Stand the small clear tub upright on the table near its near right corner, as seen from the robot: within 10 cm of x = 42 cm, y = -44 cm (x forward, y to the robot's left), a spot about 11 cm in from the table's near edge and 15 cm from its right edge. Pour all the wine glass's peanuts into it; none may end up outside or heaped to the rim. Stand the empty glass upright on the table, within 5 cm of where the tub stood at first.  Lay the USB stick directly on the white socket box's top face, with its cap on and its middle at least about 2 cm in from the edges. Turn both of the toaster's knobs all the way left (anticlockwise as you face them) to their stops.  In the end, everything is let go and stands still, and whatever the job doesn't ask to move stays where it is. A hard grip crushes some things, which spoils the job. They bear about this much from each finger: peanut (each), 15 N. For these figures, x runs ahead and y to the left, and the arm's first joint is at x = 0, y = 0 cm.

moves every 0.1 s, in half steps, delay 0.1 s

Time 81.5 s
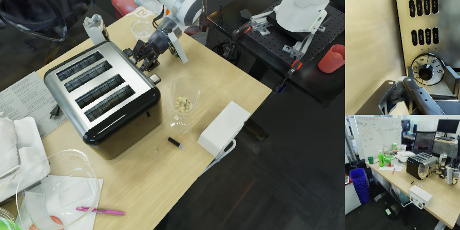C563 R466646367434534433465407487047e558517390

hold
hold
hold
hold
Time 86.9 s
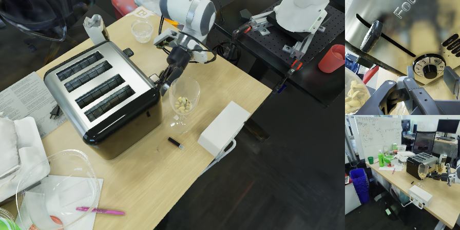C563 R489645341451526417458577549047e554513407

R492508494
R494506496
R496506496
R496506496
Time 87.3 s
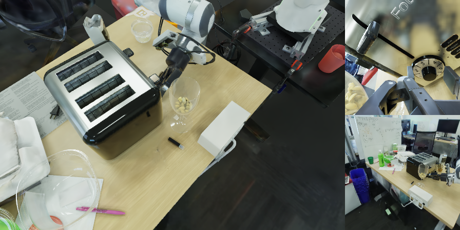C563 R488645341450526417459577549047e554514407

R498504496
hold
hold
hold
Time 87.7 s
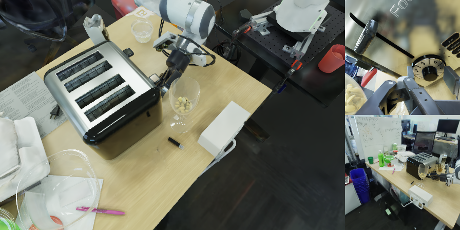C563 R488646340449526418460577549047e554515406

hold
hold
hold
hold
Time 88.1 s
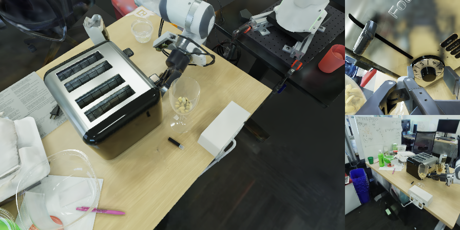C563 R488646340449526418460577550047e554515406

hold
hold
R502498500500500500460
R502498500500500500460
R502498500500500500460
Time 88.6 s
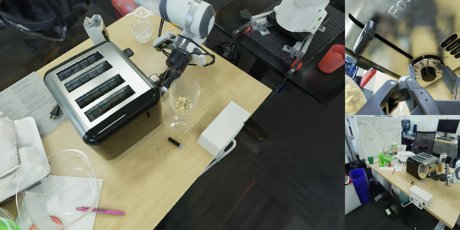C563 R488646340449526418460577550034e554515406

R500498500500500500466
R500498500500500500476
R502498498498500500479
R502498498498500500479
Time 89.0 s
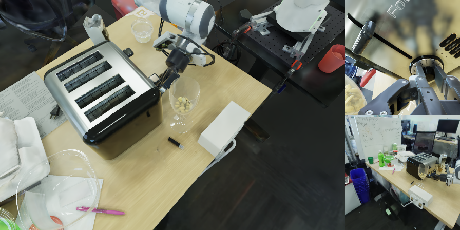C563 R488646340449526418460577550021e554515406

R502498498498500500479
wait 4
R502498500511494518490
R502498500523490539490
R502496500538484561490
R502496500547482578490
R502496500555482588490
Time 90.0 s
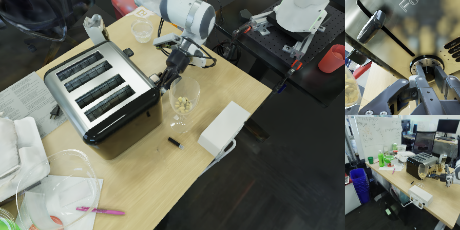C563 R488646340448526419442559556022e554515403

R502496500561480594490
R502498500567480596490
R500498502570480599490
R500498502575480597490
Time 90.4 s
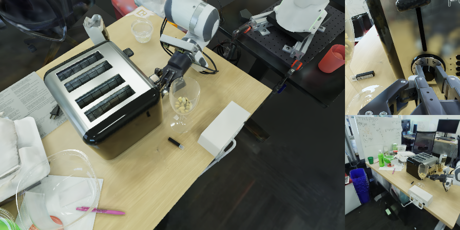C563 R488646340444524421420509560023e557515397

R498498502575482595490
R498498502575484589490e519490471
R496498502573484585490e517490477
R496498502569486577490
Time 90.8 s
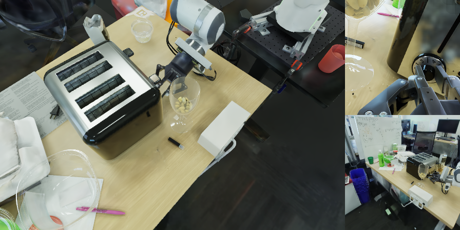C563 R489646340438525425425454547023e560514391

R496498502566488568490
R494498502546492548490
R494498502529496529490e504494500
R494496502515498515490e498494510
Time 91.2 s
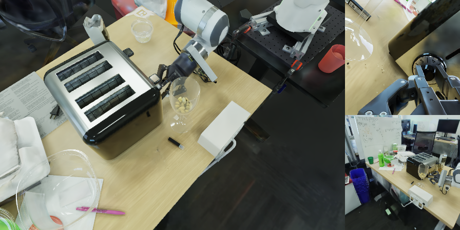C563 R489646340435526428439427529023e561513388

R494496502510498508490
R494496502508500506490
R494496502506500504490
R494496502506500504490
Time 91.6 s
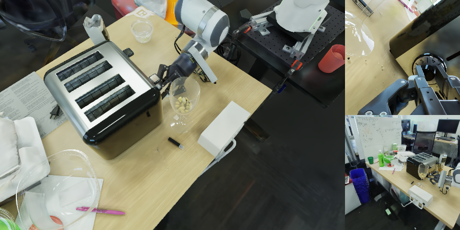C563 R489646340435526428440425527023e562513388

R494496502506500504490
R494496502506500504521
R494496502506500504521
R494496502506500504521
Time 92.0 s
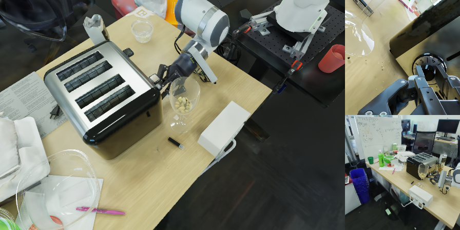C563 R489646340435526428440424527030e562513388

R494498504504500502513
R496498506
R498500506
R500498504
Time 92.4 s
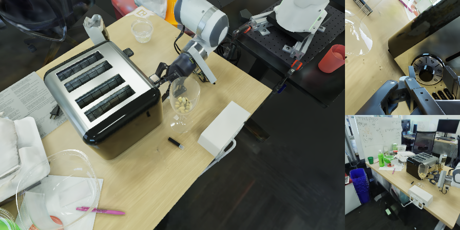C563 R488646340435526429442423526044e561513389

hold
R504498498
R504500498
R504500498
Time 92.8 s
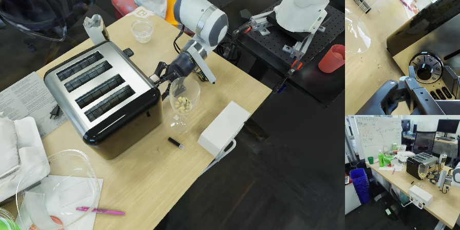C563 R487646340435526429441423525044e561513389

hold
R504500500477504475500
R504500502454508450500
R500500504431516419500
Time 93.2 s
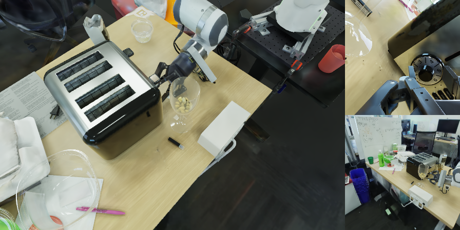C563 R489646340437526427435431531044e560513392

R494500508416520401500e463506581
R490498506408524385500e463508587
R490498504406526379500
R490502502431520407500
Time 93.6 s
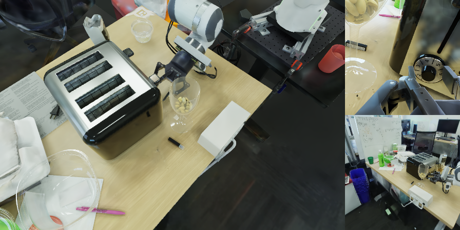C563 R489645341443526422418489556044e556513401

R494506496433522406500
R498510490430524395500
R501512486426526389500
R496514490428526389500
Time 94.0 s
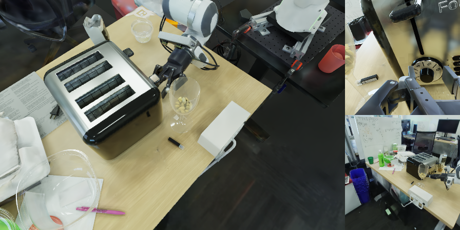C563 R489644341447526419434547559044e554513410

R494516494449520422500
R494520496470512453500
R498522492483506475500
R500522490489502486500
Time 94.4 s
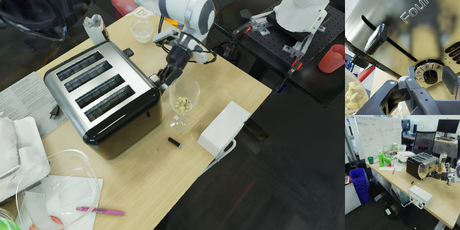C563 R488643342449527418456573552044e553513414

R500520488492502490500
R498520490494502492500
R498516492494502494500
R498512494
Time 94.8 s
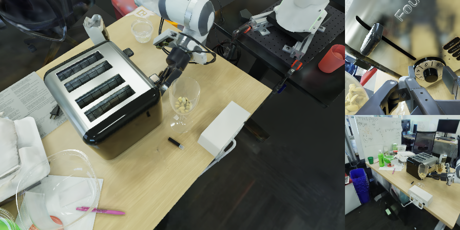C563 R488645341449526418459576550044e552514414

R498506496
hold
R500496498
R500494500
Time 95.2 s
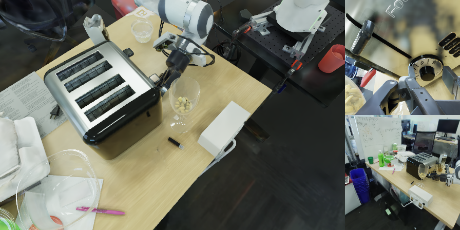C563 R488646340449526418460577549044e551516414

R502494500
R502494500
R502496500
R502496500
R502498502
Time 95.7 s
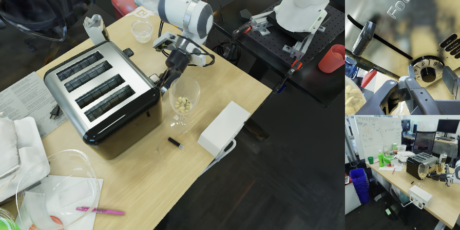C563 R488646340449526418460578549044e551516414

R502498502
R502498504
R502498504
R502498502
R504498502
R504498500
R504498502
R502498502
R502498502
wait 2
R500496500502500500460
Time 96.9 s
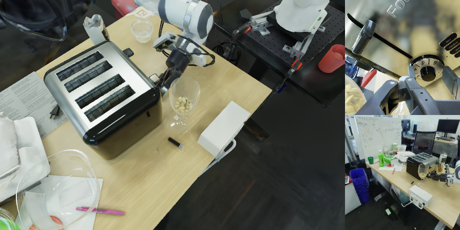C563 R488646340449526418460577549044e552516414

R500496500502500500460
R500498500502500500460
R500500500502500500469
R502500498500500500478
